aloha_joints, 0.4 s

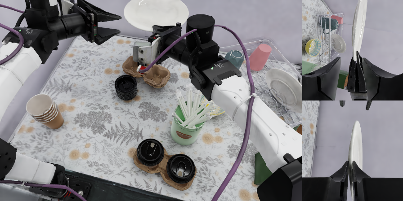R joints 38 106 98 -1 -23 -82, 439 83 352, 48 86 -16, 25 4 97, 5. L joints 2 85 83 -18 35 -79, 429 198 360, 80 -54 -28, 24 -14 96, 40. Camera -31 -23 750, 51 13 -85, 24 -97 0
[0.034, 1.490, 1.457, -0.319, 0.609, -1.378, 0.44, 0.659, 1.852, 1.706, -0.020, -0.404, -1.424, 0.05]

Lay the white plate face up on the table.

[0.000, 1.509, 1.484, -0.336, 0.577, -1.393, 0.44, 0.659, 1.853, 1.706, -0.020, -0.404, -1.424, 0.00]
